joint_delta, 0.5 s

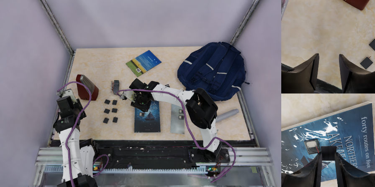R joints 53 116 88 -44 -5 -21, 256 38 51, 10 31 -95, 96 -27 1, 22. L joints 20 39 35 -42 -3 -3, 193 386 129, 62 29 -73, 42 -91 0, 36. Camera -156 21 970, 49 3 -87, 1 -100 -3

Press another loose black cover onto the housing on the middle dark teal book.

R537481477514478445489 L500500500500500500501
